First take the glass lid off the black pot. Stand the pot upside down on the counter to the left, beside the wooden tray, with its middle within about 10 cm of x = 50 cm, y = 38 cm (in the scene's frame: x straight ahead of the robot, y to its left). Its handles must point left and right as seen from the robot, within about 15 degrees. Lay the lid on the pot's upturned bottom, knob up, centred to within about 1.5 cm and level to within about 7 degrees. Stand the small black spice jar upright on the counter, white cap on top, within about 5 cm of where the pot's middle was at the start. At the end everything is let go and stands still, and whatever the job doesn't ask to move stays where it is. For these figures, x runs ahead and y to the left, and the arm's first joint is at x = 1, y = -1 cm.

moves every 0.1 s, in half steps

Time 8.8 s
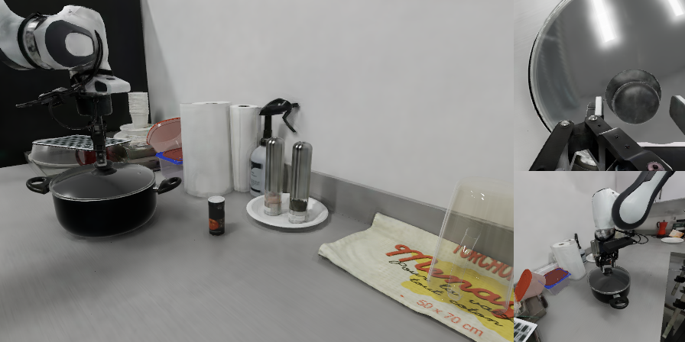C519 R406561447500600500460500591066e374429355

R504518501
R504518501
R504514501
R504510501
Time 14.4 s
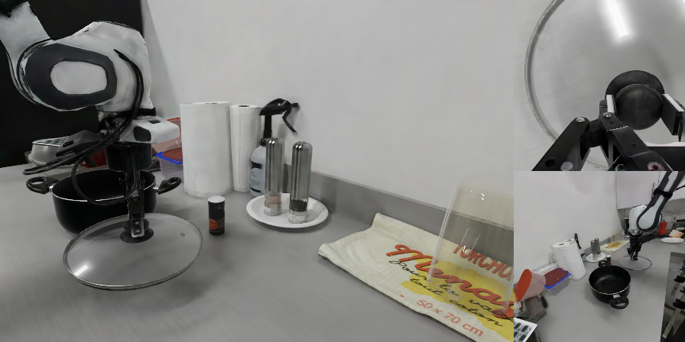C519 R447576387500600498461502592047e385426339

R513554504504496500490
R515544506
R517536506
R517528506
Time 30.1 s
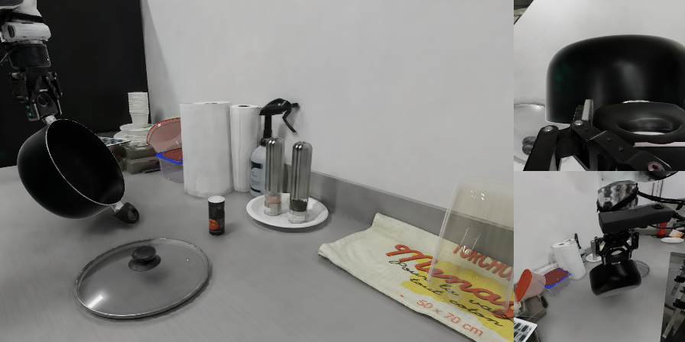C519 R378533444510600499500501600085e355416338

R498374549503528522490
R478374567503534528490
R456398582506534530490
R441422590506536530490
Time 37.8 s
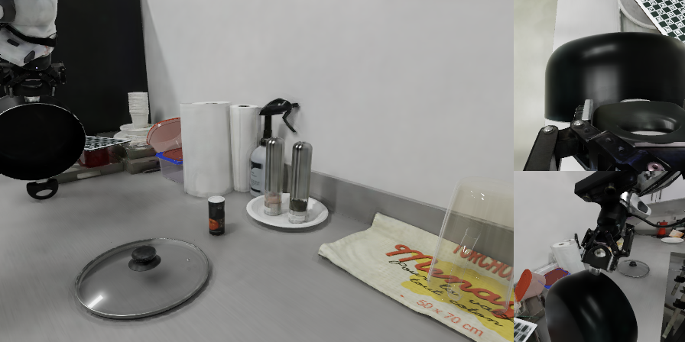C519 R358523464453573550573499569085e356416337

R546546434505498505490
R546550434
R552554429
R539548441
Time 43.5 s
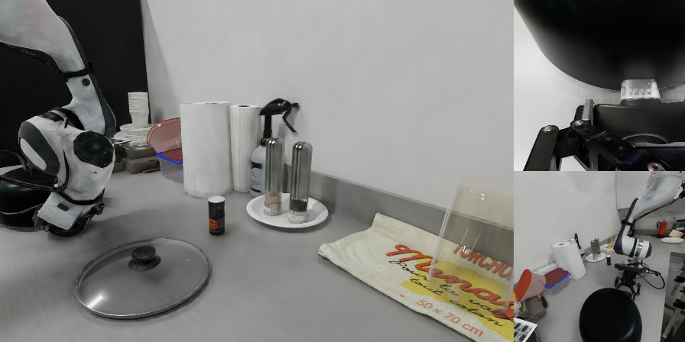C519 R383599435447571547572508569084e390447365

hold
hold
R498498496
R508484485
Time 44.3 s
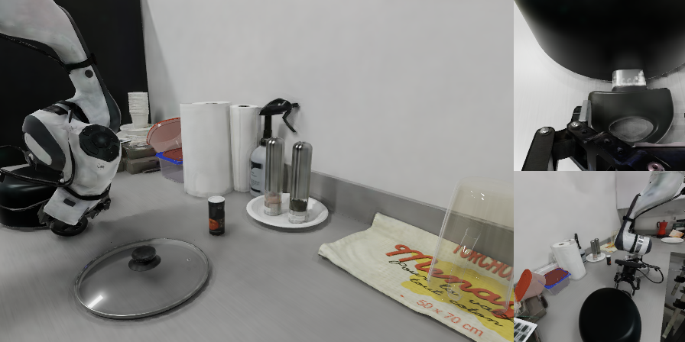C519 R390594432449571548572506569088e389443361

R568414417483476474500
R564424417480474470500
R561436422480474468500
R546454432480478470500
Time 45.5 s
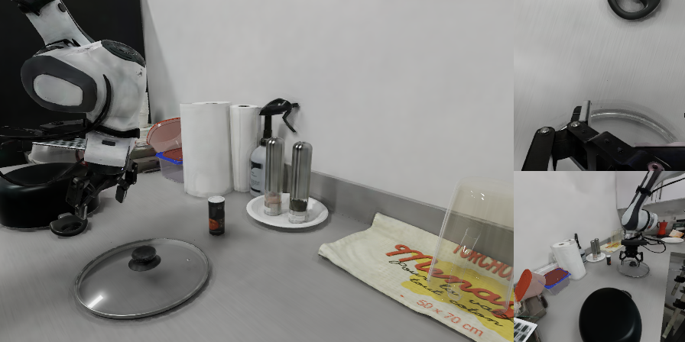C519 R421576408470594519547497588088e379427348

R560490446484480468500
R562492448484478468500
R566494447484476466500
R561496454486478467500
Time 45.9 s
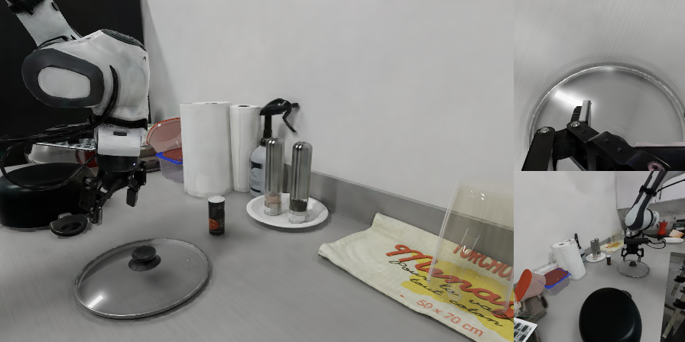C519 R432576400482598510538498593088e379426347

R565496452486478467500
R563496454486478469500
R561496456486478469500
R543496473491484477500
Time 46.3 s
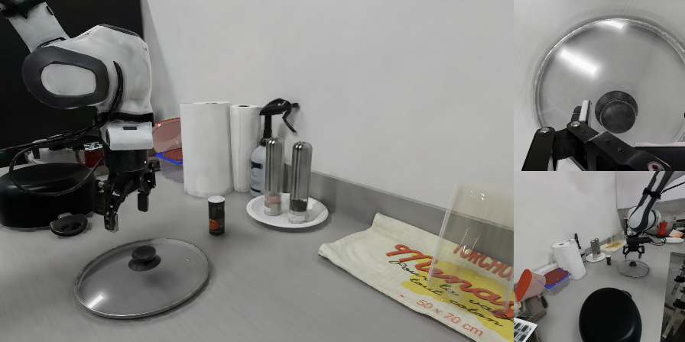C519 R442575392493600503529500596088e379426347

R534504480494488483500
R529510486497492488500
R529514486497492488500
R529518486497492490500
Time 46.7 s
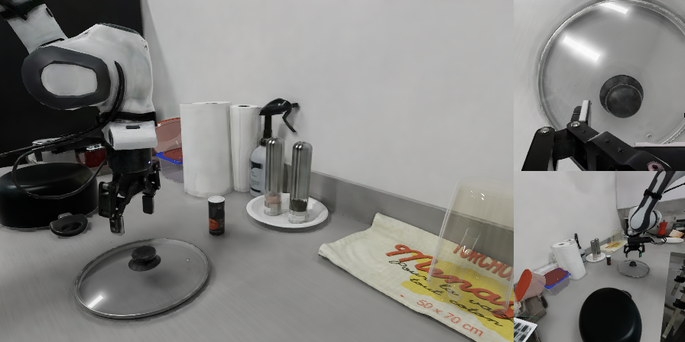C519 R445575390496600502529500596088e379426347

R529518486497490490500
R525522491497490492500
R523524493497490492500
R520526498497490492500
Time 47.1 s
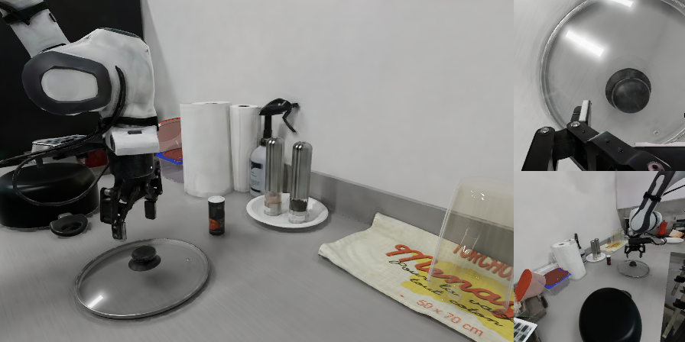C519 R447577387497600501529500596088e380427348

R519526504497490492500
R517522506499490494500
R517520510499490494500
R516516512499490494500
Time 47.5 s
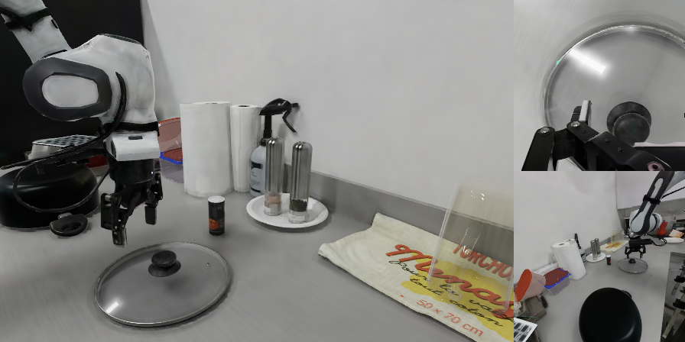C519 R447579386497600500528501596088e381428349

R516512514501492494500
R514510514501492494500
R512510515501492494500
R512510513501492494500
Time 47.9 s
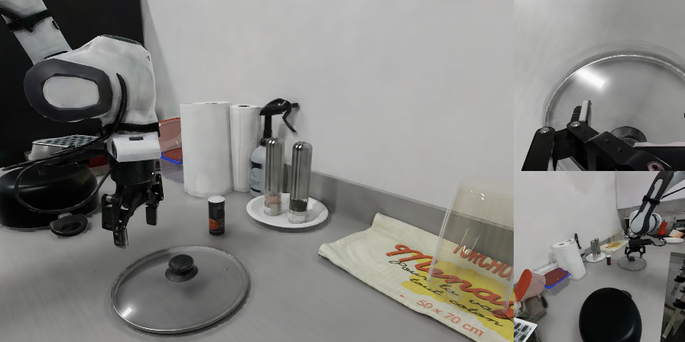C519 R448580386498600500528501596088e381429349

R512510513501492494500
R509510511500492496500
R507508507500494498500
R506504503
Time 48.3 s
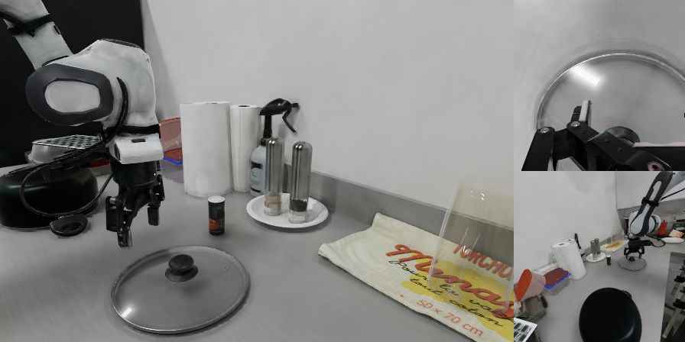C519 R449581388500600500525500597088e382430350

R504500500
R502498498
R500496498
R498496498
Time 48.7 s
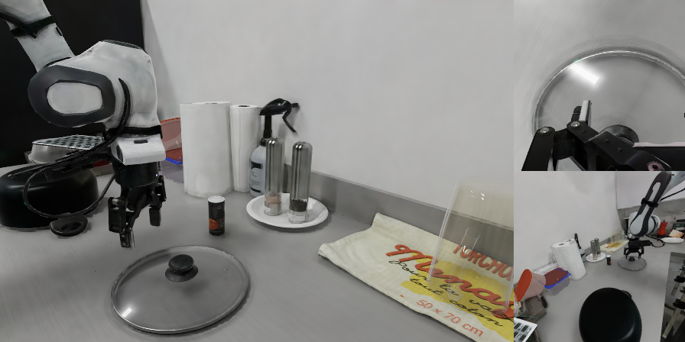C519 R449581388500600500524500597088e383430351

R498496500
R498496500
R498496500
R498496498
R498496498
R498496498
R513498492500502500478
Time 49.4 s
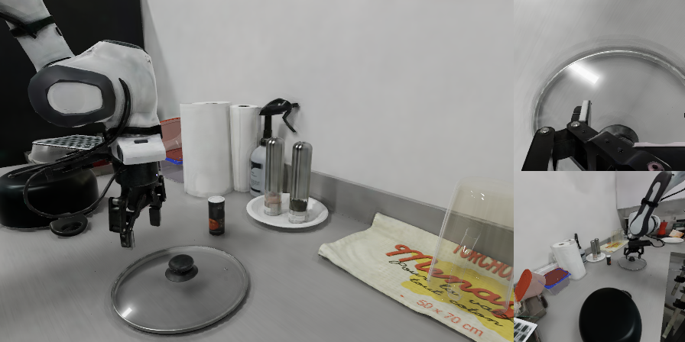C519 R450581388500600500524500597087e383430350

R527498487500502500478
R550500478500502500480
R567502470498500500490
R576512466
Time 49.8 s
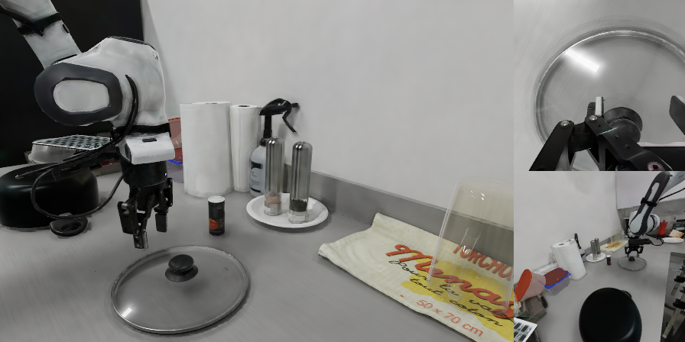C519 R456580385501600501526499597066e385430349

R575520469
R565526474
R546526484
R529534492
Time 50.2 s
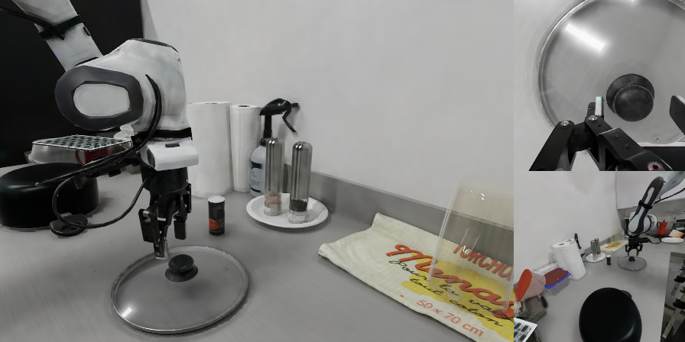C519 R466581380502600500526499597066e389433349

R518536500
R510538503
R510538503
R510534503
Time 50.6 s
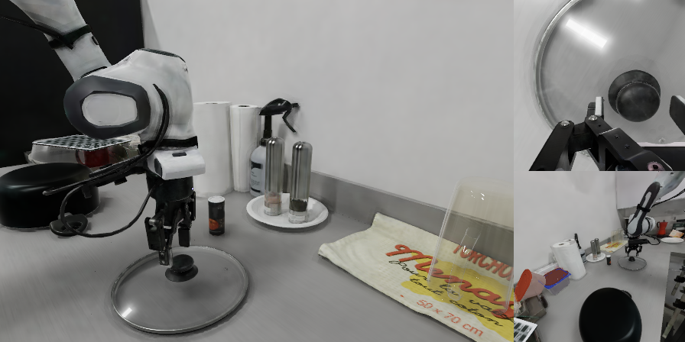C519 R467585379501600499525501597066e392436350

R509532505
R507532505
R505530507
R503526508
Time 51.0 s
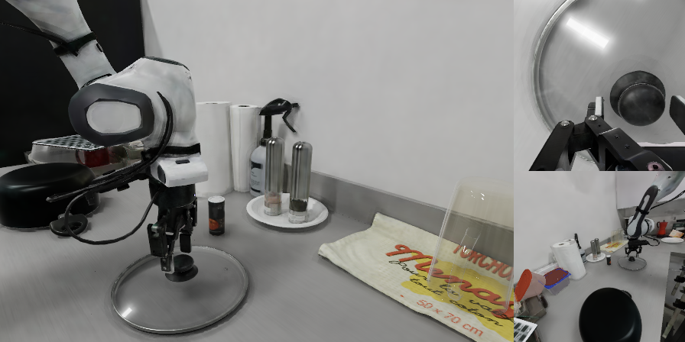C519 R468587379500600498525502597066e393438351

R503524508
R505518507
R505516507
R505514507
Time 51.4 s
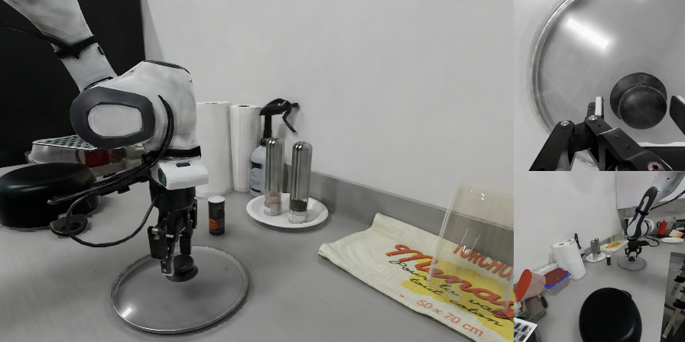C519 R467588379500600498525502597066e394438351

R505514507
R505512505
R502510504
R502506502
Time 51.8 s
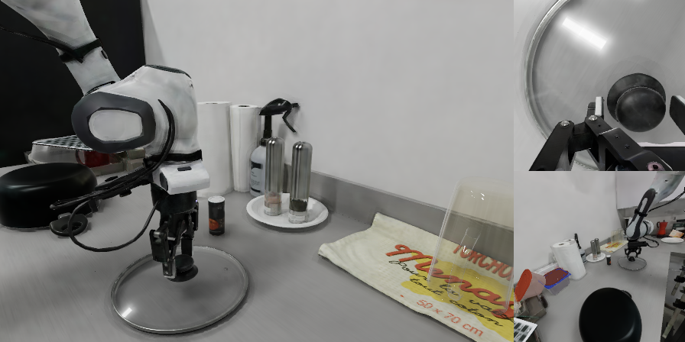C519 R468590379500600499525501597066e395440352

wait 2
R500496500
R498496500
R498496498
R498496498
R498496498
R498496498
R498496498
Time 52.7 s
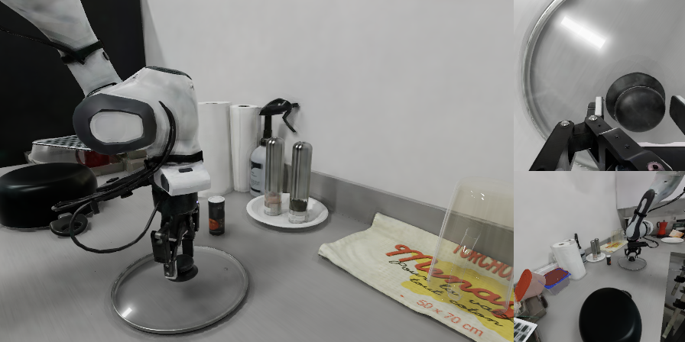C519 R468590380500600499525501597066e395440352

R498496498500500502460
R498496498500500502460
R496496500500500502460
R496496500500500502460
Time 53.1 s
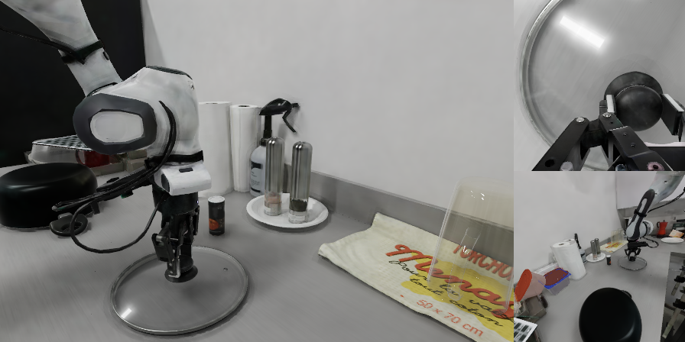C519 R469590380500600499525500597047e395440352

R496496500500500502460
R496496500500500502460
R496496500500500502460
R496496500
R494474501
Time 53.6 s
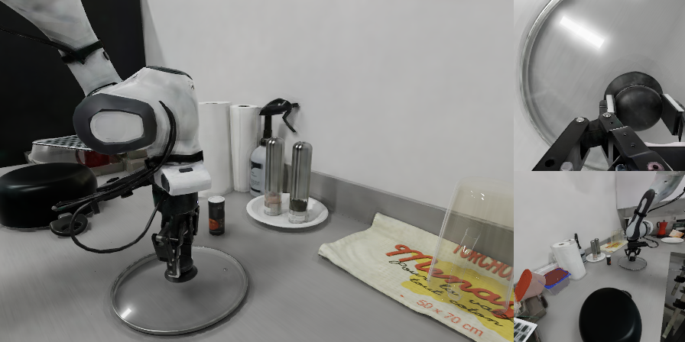C519 R468590380500600499525501597047e395440352

R494454501
R476430515
R461408529
R442408539
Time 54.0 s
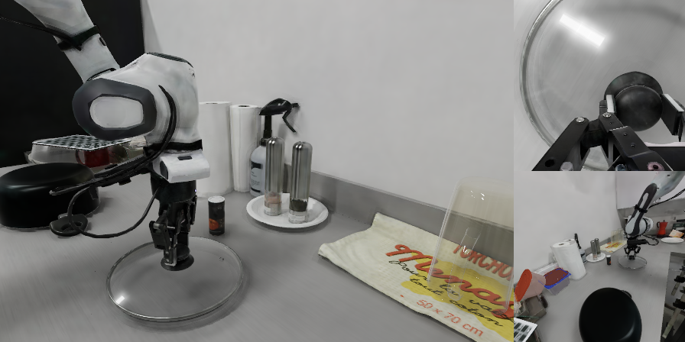C519 R466584383498600501524500597047e392436351

R427414545
R419426546497502494490
R419436542497504494490
R422440538495504495490
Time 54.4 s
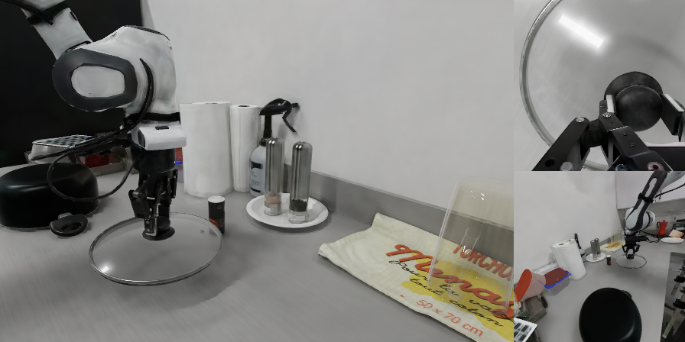C519 R454575392498600501523499597047e383429349

R426440537495504495490
R430438539497504494490
R431436541497504494490
R432436541497504494490
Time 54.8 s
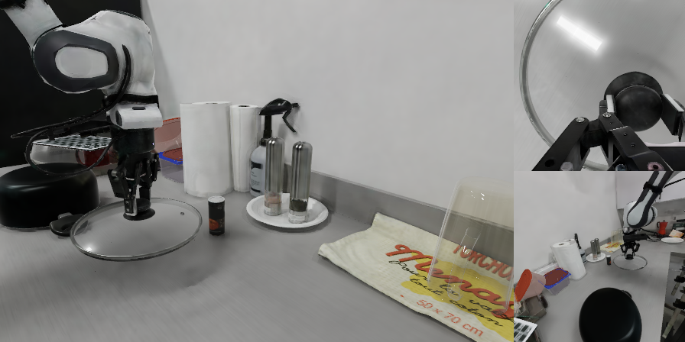C519 R443569399497600500522500597047e376425347

R431436541497506494490
R431438543499506494490
R433438543499506494490
R431442545499504494490
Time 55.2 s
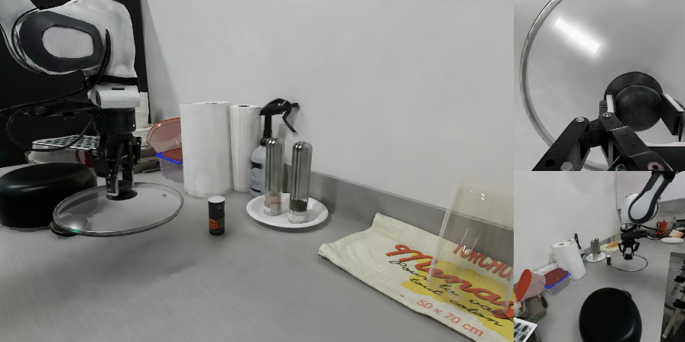C519 R432562406497600500523501597047e370421343

R431444547499504494490
R430446549499504494490
R428452551499504494490
R426458554499506494490
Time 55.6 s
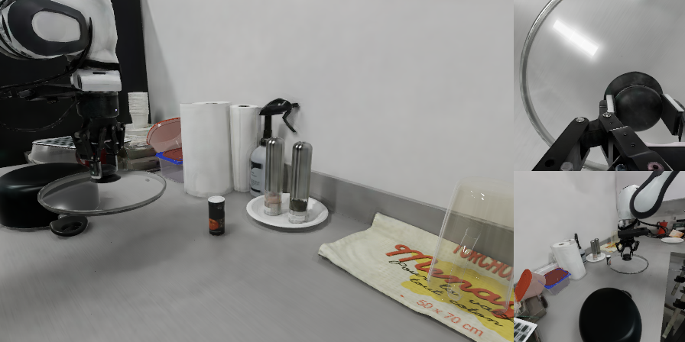C519 R421556414497600500522501597047e365419341

R426462555501506494490
R427470557501506494490
R427476557501504494490
R427480557499504494490
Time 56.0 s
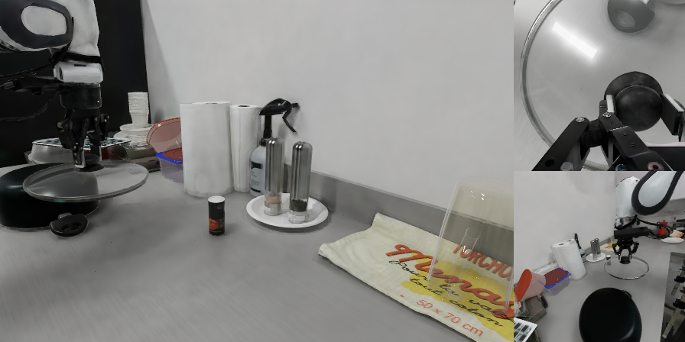C519 R409554422497600500523501597047e362418340

R427482559499504494490
R429484563499504494490
R432484569499504492490
R432486571499506492490
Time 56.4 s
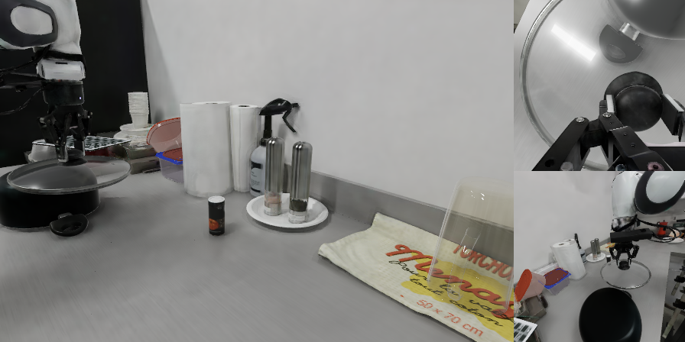C519 R396552429497600500522501597047e359418342

R435490575499506492490
R435496577499506494490
R435500579499504492490
R435504581499504492490
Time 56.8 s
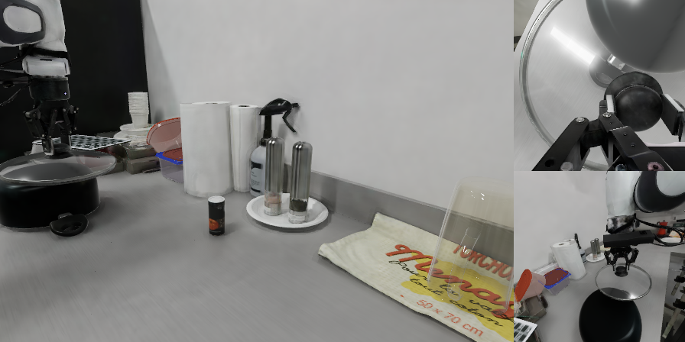C519 R385551437497600500522501597047e357419344

R433504581499506492490
R434504583499506494490
R435504581499506494490
R441502578499504494490
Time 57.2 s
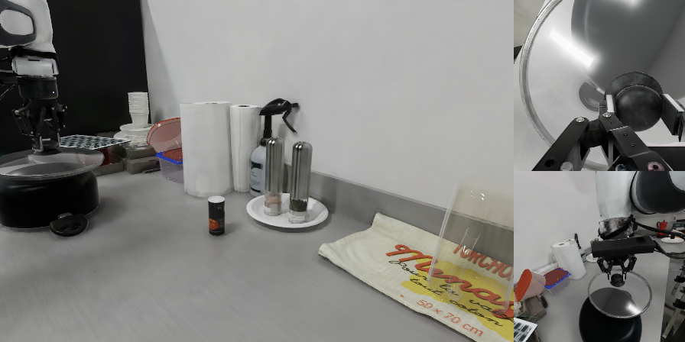C519 R374552445497600500522501597047e355420349

R456502566499504492490
R463502559499506492490
R470502554501506492490
R476502549501506492490
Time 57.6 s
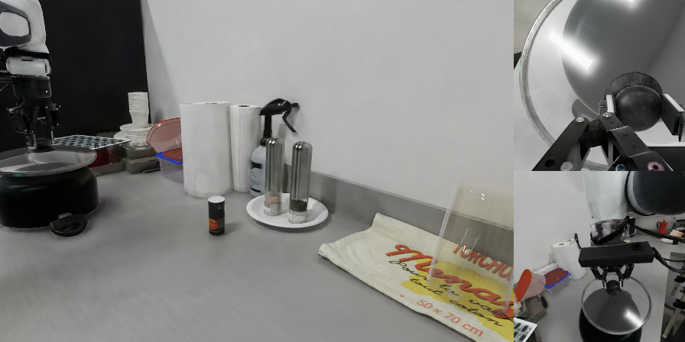C519 R366552451497600500523501597047e353422353

R479502545501504494490
R483502540499504494490
R487502538499504494490
R486502536501506492490
